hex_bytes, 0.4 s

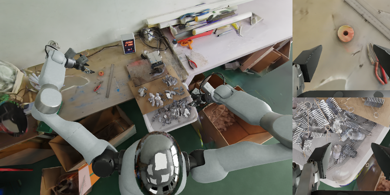R 329 990 361, -29 94 19, 68 7 73, 61. L -414 964 616, 37 87 32, 64 1 -77, 78. Camera 1090, 1 93 37, 100 -1 0

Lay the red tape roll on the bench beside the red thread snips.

done
